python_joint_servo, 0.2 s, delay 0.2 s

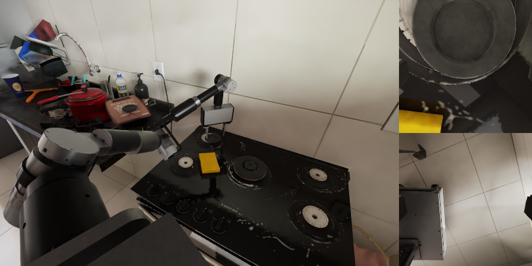R joints 137 -66 -90 -107 36 150 15, 463 -416 104, 4 1 -100, 1 -100 -1, 82. L joints -139 -60 112 -68 -35 109 -74, 689 640 63, 1 4 -100, 93 -37 0, 82. Torso joints 553. Base. Head 51 34. Camera 112 57 623, 52 64 -56, 78 -63 1
right.servo_j([2.394, -1.155, -1.575, -1.869, 0.633, 2.610, 0.256])
right.gripper.move(0.082)
left.servo_j([-2.433, -1.044, 1.947, -1.179, -0.619, 1.894, -1.284])
left.gripper.move(0.082)
torso.move(0.553)
base.move(0.000, 0.000, 0.000)
head.move(0.890, 0.593)

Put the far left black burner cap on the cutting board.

left.servo_j([-2.392, -1.040, 1.942, -1.192, -0.617, 1.868, -1.284])
base.move(0.000, 0.000, 0.001)
head.move(0.888, 0.592)
